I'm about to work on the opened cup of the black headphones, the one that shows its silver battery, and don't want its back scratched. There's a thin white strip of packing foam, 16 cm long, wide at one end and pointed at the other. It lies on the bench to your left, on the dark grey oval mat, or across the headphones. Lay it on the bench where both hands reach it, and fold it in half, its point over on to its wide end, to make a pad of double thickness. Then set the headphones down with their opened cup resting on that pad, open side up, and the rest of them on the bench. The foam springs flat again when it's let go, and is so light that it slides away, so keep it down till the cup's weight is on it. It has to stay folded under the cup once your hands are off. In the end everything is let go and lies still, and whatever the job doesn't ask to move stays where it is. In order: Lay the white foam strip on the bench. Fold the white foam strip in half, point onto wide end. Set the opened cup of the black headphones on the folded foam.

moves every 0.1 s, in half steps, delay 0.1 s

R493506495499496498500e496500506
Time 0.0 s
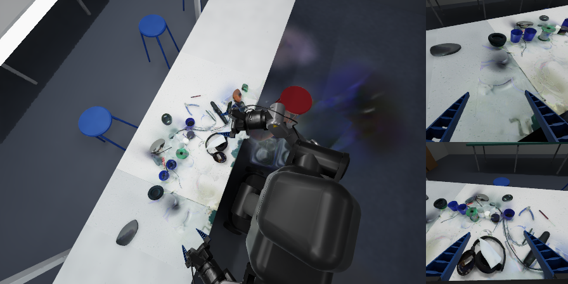C576 R512696323418556511515503599101e617685283 L472728177438556555566499575101e579675137

R478524477497486493500e484502523
R458544454496474487500e470504543
R446564435497464479500e454502562
R449580427501454470500e441496575
R462592430507450463500e432488584
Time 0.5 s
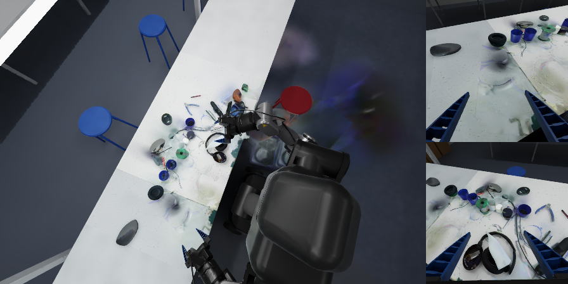C576 R504708313426566492494505600101e610684292 L472728177438556555566499575101e579675137

R483598446513450458500e427480584
R508598470519452453500e427470579
R526590503523460451500e429464574
R539574530527466454500e438460565
R542556546527474460500e452460552
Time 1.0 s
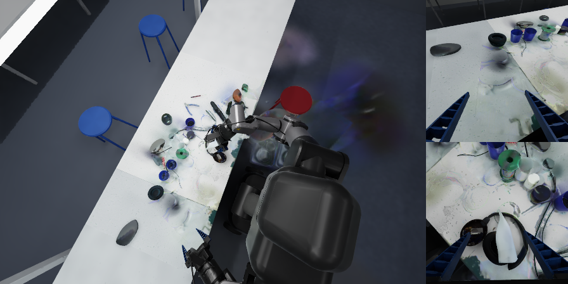C576 R506733305466592481456502590101e594679311 L472728177438556555566499575101e579675137

R537536549523482469500e465468537
R522518536514490482500e479480521
R506504517506496495500e493490508
R503500505
hold
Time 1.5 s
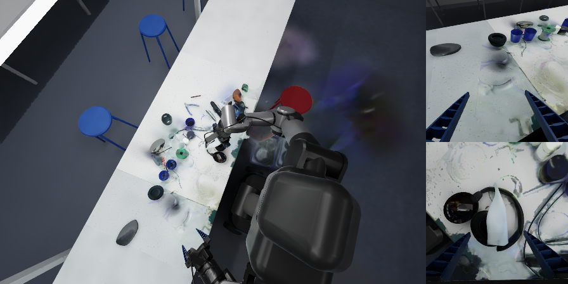C576 R512740313485598491447500585101e587673318 L472728177438556555566499575101e579675137

hold
hold
R501504502499502498464
R498508501498502496464
R496510497497500495477e485478520
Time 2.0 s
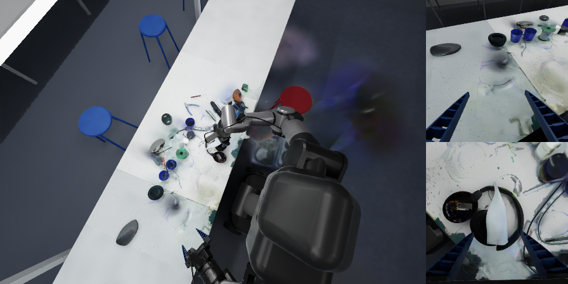C576 R513740313486599491447500585079e586672319 L472728177438556555566499575101e579675137

R496508495498500496494e485472525
R498506505502500495500
R497508499
R496508497498502496500
R498510496497502495500e483474519
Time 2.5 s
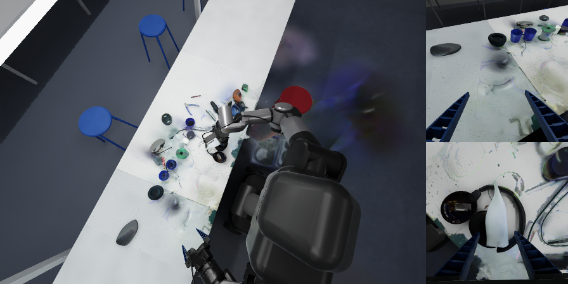C576 R512743313490599490448503585065e583669322 L472728177438556555566499575101e579675137

R496508495e481466525
R498504505
hold
Re494492505
Re494492505
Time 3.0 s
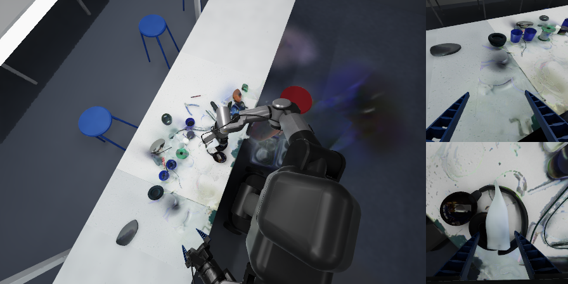C576 R512744312492599489448505585065e581666324 L472728177438556555566499575101e579675137

hold
hold
hold
R500504500
R500508500
R500510500e490482511
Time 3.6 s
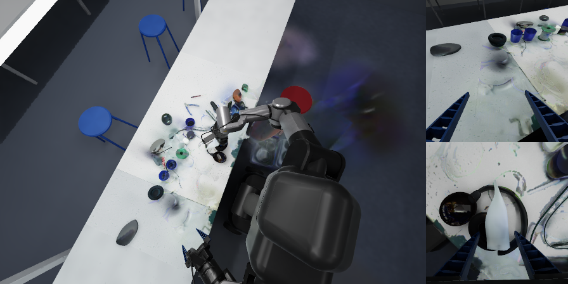C576 R512745313492599489449505586065e581664325 L472728177438556555566499575101e579675137

R499508498e487474515
R503506505
R501508502
R501510502
R500508500e488486508
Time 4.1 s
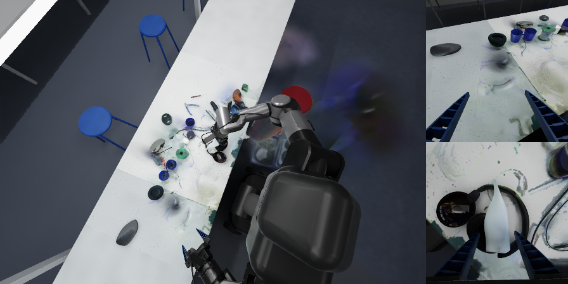C576 R512747313492599489449505586065e580662327 L472728177438556555566499575101e579675137

R501506497e487482511
R502504504
R501506502
R500506500
R499506498
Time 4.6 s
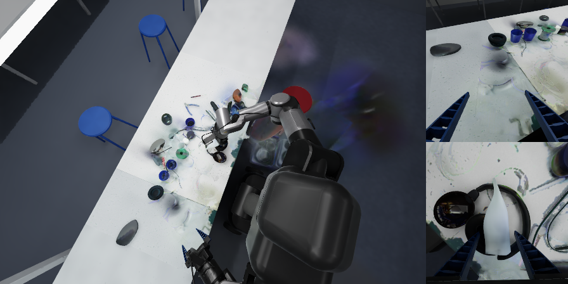C576 R512748313492599489449505586065e579660328 L472728177438556555566499575101e579675137

R499506498e489490505
R500506500e489488505
R502504504
R501502502501500497495
R501500502499500498495
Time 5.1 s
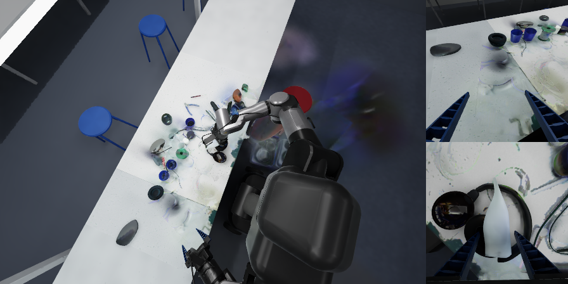C576 R512750313492599489448505585064e578659328 L472728177438556555566499575101e579675137

R499500498500500500495
R499502498500500500495
R500502500500500500495
R499500498500500500495
R499500498500500500495
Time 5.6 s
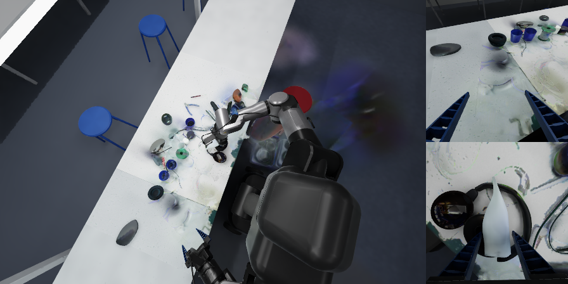C576 R512750313493599489449505586056e577659328 L472728177438556555566499575101e579675137

R500500500500500500495
R500500500500500500495
R500500500500500500495
R500500500500500500495
R500500500500500500495
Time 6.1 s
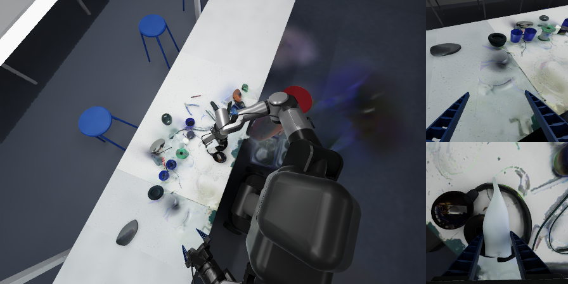C576 R512750313493599489449505586049e577658329 L472728177438556555566499575101e579675137

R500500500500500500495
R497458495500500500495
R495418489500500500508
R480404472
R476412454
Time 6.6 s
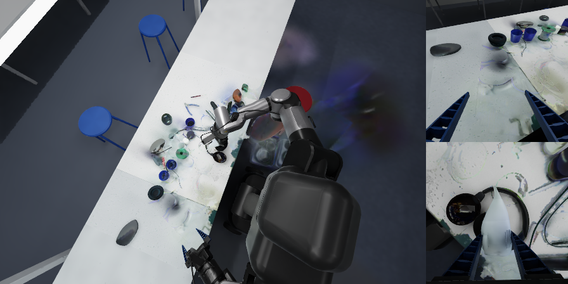C576 R512739310493599489449506586048e577655330 L472728177438556555566499575101e579675137

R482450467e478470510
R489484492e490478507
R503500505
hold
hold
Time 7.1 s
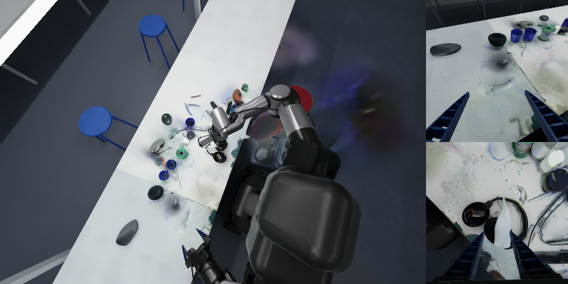C576 R509731305493599489448505586047e574650332 L472728177438556555566499575101e579675137

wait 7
R503510505501500502515
R504520509501502502515
R510524511502502499509
R509522509e500488504
R507522505503500501500e500486504
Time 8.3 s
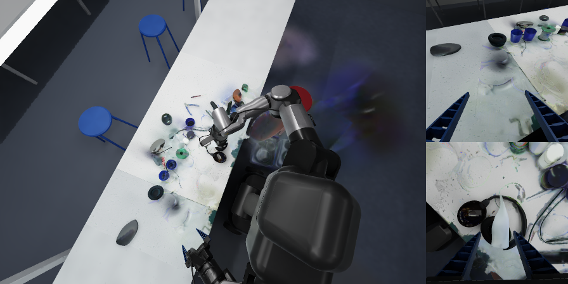C576 R509734307491599490449504586061e575651332 L472728177438556555566499575101e579675137

R505516511
R504512505
R504512505500502500500
R504514505
R504514505503502501500
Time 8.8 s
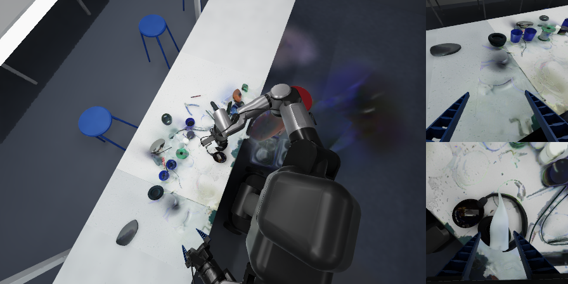C576 R510738308491599492450503587061e575649332 L472728177438556555566499575101e579675137

R504514503
R506512499e499494503
R504512500e499494503
R503508505
R502508504
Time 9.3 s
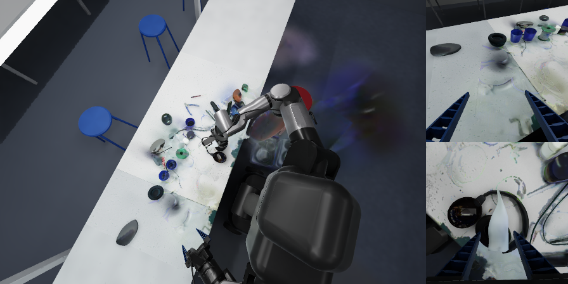C576 R511741309490599493451501587061e576649333 L472728177438556555566499575101e579675137

R502510504501502502500
R504512503
R505512502
R504510505
R504510503
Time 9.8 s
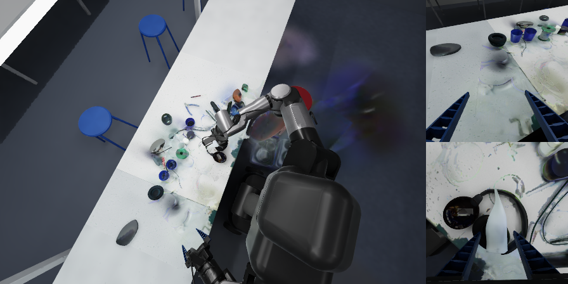C576 R511742310489599493452500588061e576650332 L472728177438556555566499575101e579675137

R504512500
R504508498
R504504498
hold
hold
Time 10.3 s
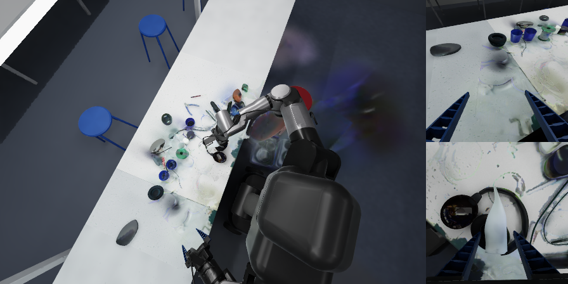C576 R512744311489599493452500588061e577650332 L472728177438556555566499575101e579675137

R499506498
R499510498
R500512496
R500512496
R500512496
R501510497
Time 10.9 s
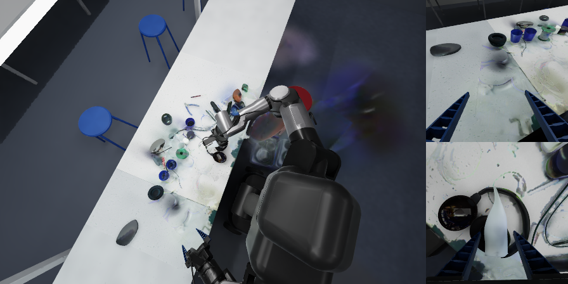C576 R512746311489599493452501588061e576651332 L472728177438556555566499575101e579675137

R501510497
R499512498
R500510496
R501508497
R501508497
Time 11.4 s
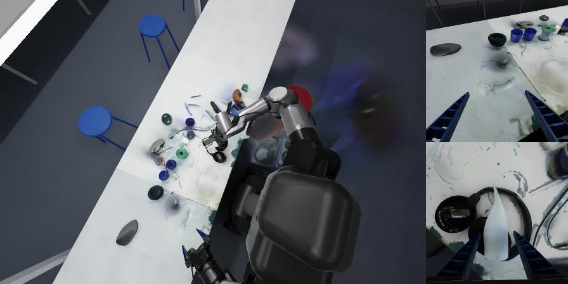C576 R511748310489599493452501588061e576653331 L472728177438556555566499575101e579675137

R501508497
R501508497
R501508497
R502506499502500499495
R501502497502500499495
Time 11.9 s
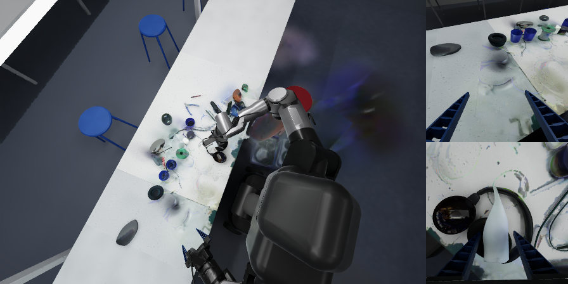C576 R511749311489599494452500588061e576653331 L472728177438556555566499575101e579675137

R501502497500500500494
R498500496500500500494
R499500498500500500494
R499500498500500500494
R500500500500500500494
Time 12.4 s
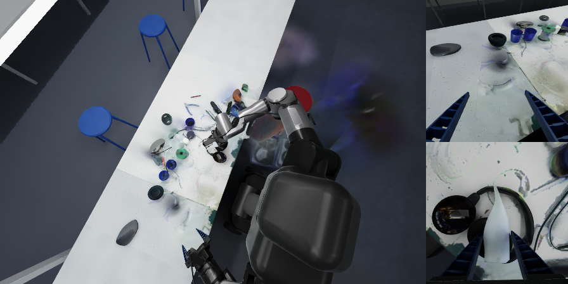C576 R512750310490599494452500588051e575654331 L472728177438556555566499575101e579675137

R500500500500500500494
R500500500500500500494
R500500500500500500495
R500500500500500500495
R500466500500500500507
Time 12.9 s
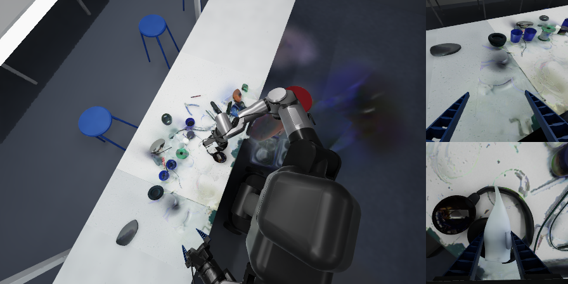C576 R512750310490599494452500588047e576653331 L472728177438556555566499575101e579675137

R500432500
R494414505
R495416504
R497450504
R497484504
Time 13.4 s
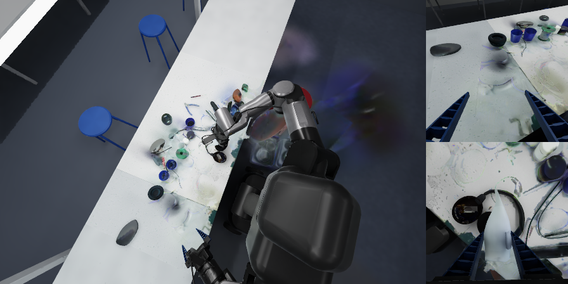C576 R512734310490599494452500588047e577646334 L472728177438556555566499575101e579675137

hold
hold
hold
hold
hold
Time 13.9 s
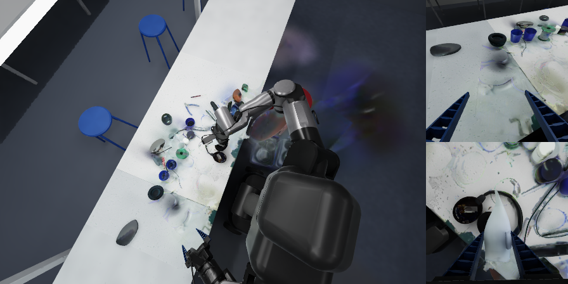C576 R511733310490599494452500588047e576645334 L472728177438556555566499575101e579675137

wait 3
R492504488498494501500e495506498
R476520454494482501500e470524488
R454540405489464501500e439546474
R438552363488448503500e412560456
R433552334491436504500e394560438
R442546319494428505500e387552421
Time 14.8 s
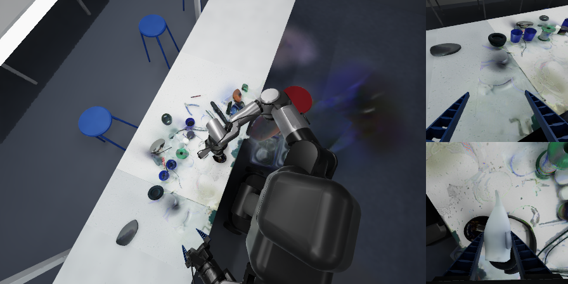C576 R502741289492599485428504569047e563653327 L472728177438556555566499575101e579675137

R451536324496426506500e391538413
R466528346501432506500e405524413
R478518380503446507500e429512426
R487510426503466505500e457506452
R495504471501486502500e483502479
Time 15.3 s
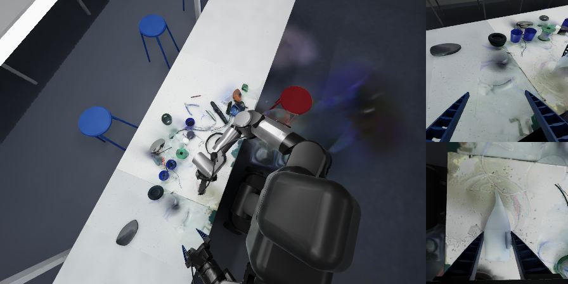C576 R493749252497598481402501519047e541662309 L472728177438556555566499575101e579675137

R497502495
hold
R500500496
R500500496
R500500496
hold
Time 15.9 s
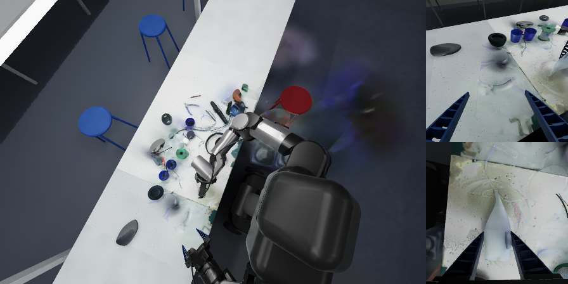C576 R492749250497598481401500516047e539662306 L472728177438556555566499575101e579675137

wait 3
R501504502
R502506504
R503508505
R503510505
R502510508
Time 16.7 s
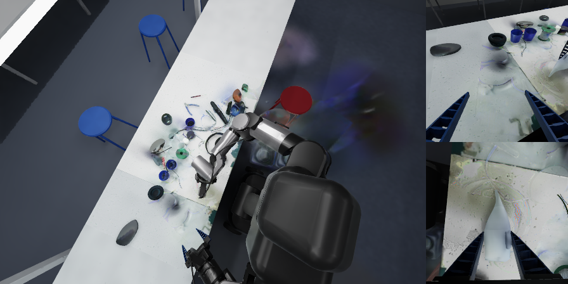C576 R492750250497598481401500515047e539662306 L472728177438556555566499575101e579675137

R502510508
R502510508
R502510508
R500510509
R500510509
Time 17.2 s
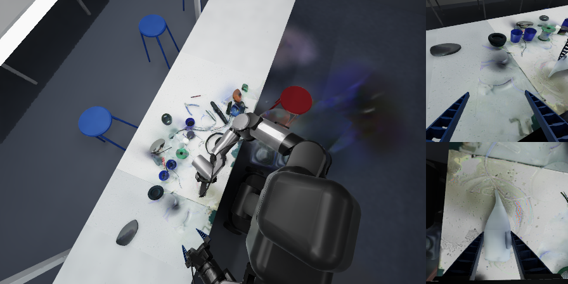C576 R492752251497598481401500515047e540663306 L472728177438556555566499575101e579675137

R502510508
R503510507
R502510508
R502510508
R502510508
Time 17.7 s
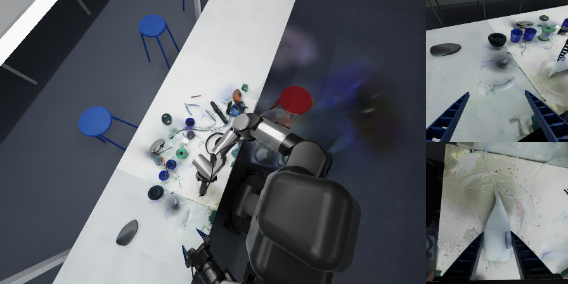C576 R493754252497598481401500515047e540663306 L472728177438556555566499575101e579675137

R502510508
R502510508
R502510508
R502510508
R502510508
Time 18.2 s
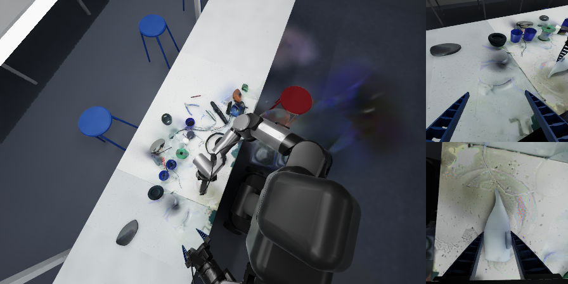C576 R493756253497598481401500515047e541664306 L472728177438556555566499575101e579675137

R502510508
R502510508
R502510508
R502510508
R502510508
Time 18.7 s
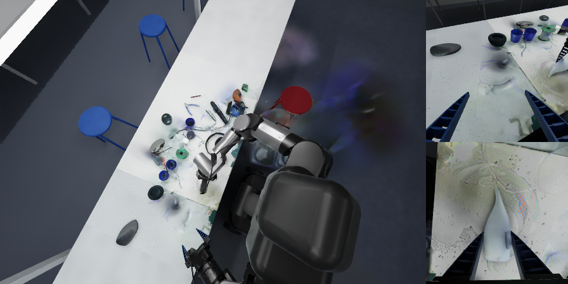C576 R493758254497598481401500515047e541665306 L472728177438556555566499575101e579675137

R502510508
R502510508
R501510506
R502508504
R503508501
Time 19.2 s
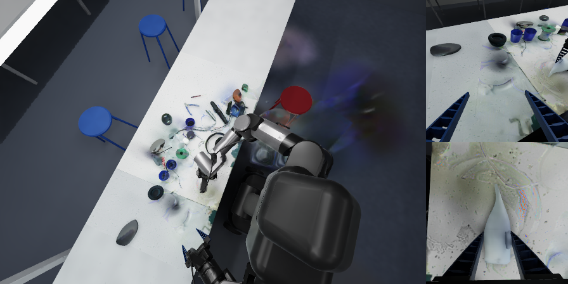C576 R493760256497598481401500515047e542665306 L472728177438556555566499575101e579675137

R503508501
R501508502
R500506500
R500500500
R500500500
